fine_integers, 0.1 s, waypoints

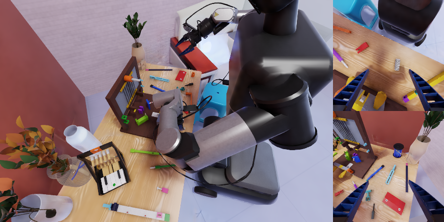R 334 -404 257, 73 33 -59, 40 -91 -2, 102. L 239 29 68, -24 -19 -95, -42 90 -8, 102. Camera 220 458 796, 13 -55 -83, -97 -22 -1
33429,-40436,25660,-25819,-5319,-13010,10220,23862,2902,6839,6006,-27908,2017,10220

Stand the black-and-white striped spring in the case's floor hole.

33429,-40436,25660,-25819,-5319,-13010,10220,23744,5497,5839,5107,-28403,668,10220
